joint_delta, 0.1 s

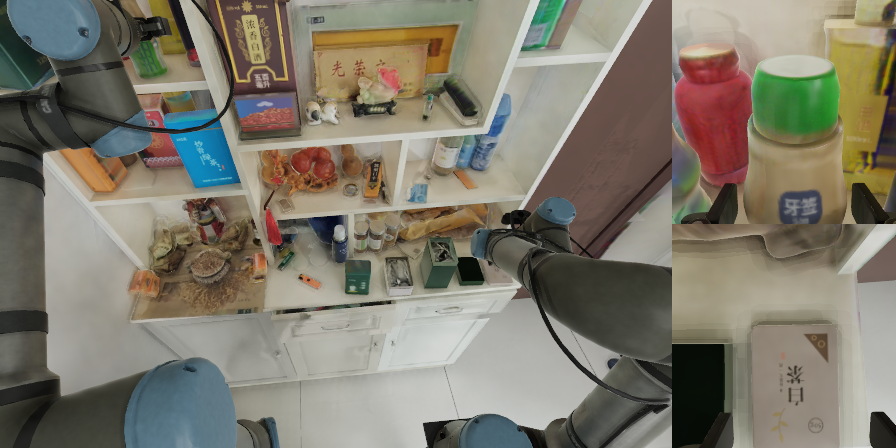R joints -107 -107 -116 -39 93 -13, 488 -582 68, 17 -2 -98, -7 -100 0, 88. L joints -77 -88 -71 -42 88 1, 655 306 738, 92 16 -35, 17 -99 0, 77. Camera -44 -18 972, 64 -4 -77, -8 -100 -2

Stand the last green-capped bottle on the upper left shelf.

R500500500500500500499 L500505496499500500510
